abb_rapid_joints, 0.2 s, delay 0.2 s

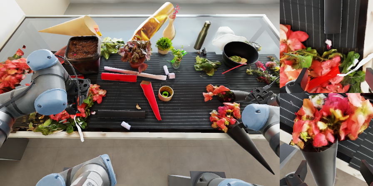R joints -100 -72 -137 -61 90 -40, 290 -489 115, 1 0 -100, 49 -87 1, 85. L joints -67 -72 -132 -66 90 112, 354 315 143, 0 0 -100, -100 -1 0, 88. Camera 74 9 744, 50 2 -86, 3 -100 -1
T_ROB_R: MoveAbsJ [-99.5,-72.1,-136.6,-60.6,90.3,-39.5], vmax, fine, tool0;
T_ROB_R: g_MoveTo 84.9;
T_ROB_L: MoveAbsJ [-66.5,-72.2,-131.6,-66.4,89.7,111.8], vmax, fine, tool0;
T_ROB_L: g_MoveTo 87.6;

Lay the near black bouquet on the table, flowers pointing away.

T_ROB_R: MoveAbsJ [-98.9,-66.6,-143.3,-60.1,90.2,-42.4], vmax, fine, tool0;
T_ROB_R: g_MoveTo 84.5;
T_ROB_L: g_MoveTo 87.5;
